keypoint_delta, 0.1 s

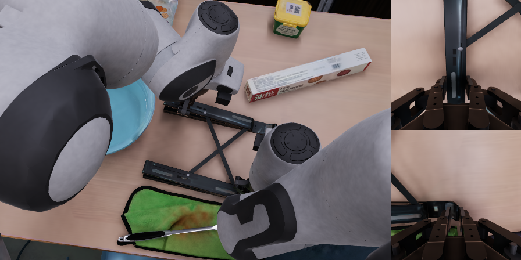R 140 862 206, 0 100 -1, 97 0 -24, 13. L -24 836 426, -19 98 4, -24 0 -97, 28. Camera 888, 0 92 39, 100 0 0

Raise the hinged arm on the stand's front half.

R494502498514500496489500503 L527473490470489537456489482
